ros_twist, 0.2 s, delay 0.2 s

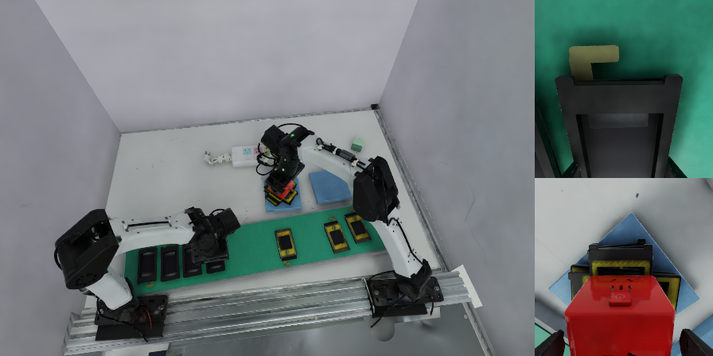R 364 -69 99, 10 12 -99, 76 -65 0, 83. L 136 165 43, -1 1 -100, 12 -99 -1, 57. Camera -180 -6 967, 55 -1 -84, -6 -100 -3

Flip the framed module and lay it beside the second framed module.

right_twist: {linear: {x: 0.001, y: 0.002, z: -0.019}, angular: {x: 0.00, y: 0.00, z: 0.00}}
right_gripper: {position: 0.083}
left_twist: {linear: {x: -0.001, y: 0.000, z: -0.009}, angular: {x: 0.05, y: 0.03, z: 0.03}}
left_gripper: {position: 0.041}
